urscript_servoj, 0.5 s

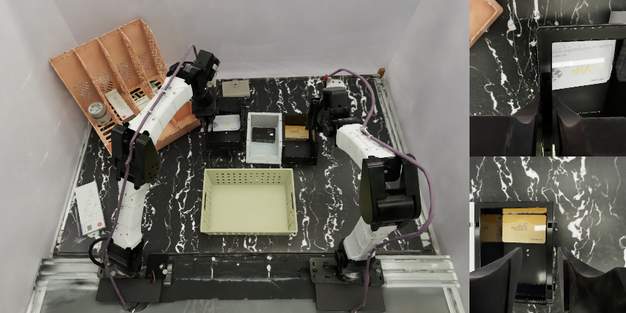R joints 7 96 63 -7 3 11, 446 -248 122, 76 5 -65, -3 -99 -11, 42. L joints -25 129 126 -67 -4 -22, 442 98 145, 35 -9 -93, -2 -100 9, 8. Camera -196 -34 984, 51 5 -86, 3 -100 -4
servoj([0.1245, 1.6821, 1.0993, -0.1282, 0.0507, 0.1838]) # right
rq_move(137) # right
servoj([-0.4311, 2.2476, 2.2025, -1.1728, -0.0659, -0.3897]) # left
rq_move(233) # left

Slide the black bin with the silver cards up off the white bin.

servoj([0.1247, 1.6786, 1.0964, -0.1289, 0.0511, 0.1848]) # right
rq_move(140) # right
servoj([-0.4206, 2.2381, 2.2146, -1.1738, -0.0550, -0.3901]) # left
rq_move(255) # left
